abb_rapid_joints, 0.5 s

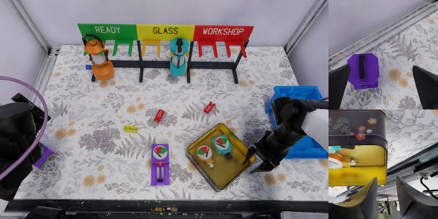R joints -5 86 54 -69 -10 47, 178 -265 81, -16 19 -97, -79 -61 2, 29. L joints -7 46 41 -28 -53 -32, 242 409 217, 58 74 -34, 80 -59 7, 98. Camera 14 7 708, 50 0 -87, 1 -100 1
T_ROB_R: MoveAbsJ [-5.0,86.3,54.5,-69.1,-9.9,47.2], vmax, fine, tool0;
T_ROB_R: g_MoveTo 28.7;
T_ROB_L: MoveAbsJ [-6.5,46.3,40.6,-28.2,-52.7,-32.0], vmax, fine, tool0;
T_ROB_L: g_MoveTo 97.8;

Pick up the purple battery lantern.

T_ROB_R: MoveAbsJ [-5.1,85.9,55.8,-71.6,-10.6,47.0], vmax, fine, tool0;
T_ROB_R: g_MoveTo 30.0;
T_ROB_L: MoveAbsJ [-4.1,43.8,31.8,-25.6,-55.4,-32.4], vmax, fine, tool0;
T_ROB_L: g_MoveTo 98.3;
